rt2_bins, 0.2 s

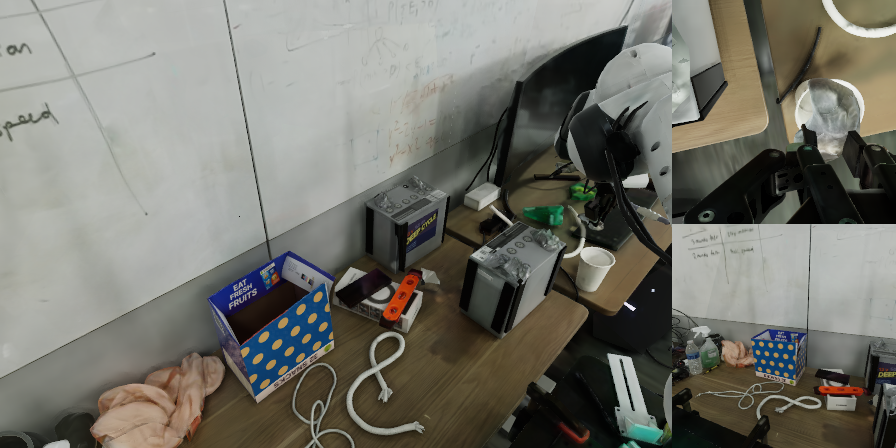R 371 -651 240, 2 -12 -99, -14 -98 11, 25. Camera 110 398 888, 64 -49 -59, -63 -78 -4

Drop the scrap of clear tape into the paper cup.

0 119 120 117 129 128 128 255
